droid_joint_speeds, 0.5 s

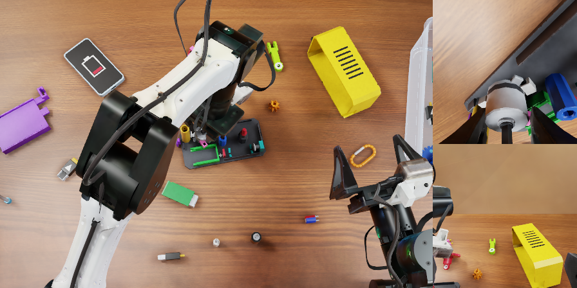R joints 2 1 0 1 -10 4, 242 -212 202, 98 20 0, 20 -98 -9, 95. L joints -35 133 106 -77 -4 5, 329 43 36, -17 18 -97, -63 -77 -3, 30. Camera 19 35 906, 31 -2 -95, -1 -100 1

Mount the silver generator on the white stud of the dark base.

[0.00, 0.00, 0.00, 0.00, 0.00, 0.00, 0.00, -0.04, -0.04, -0.07, 0.06, -0.11, 0.51, 1.00]
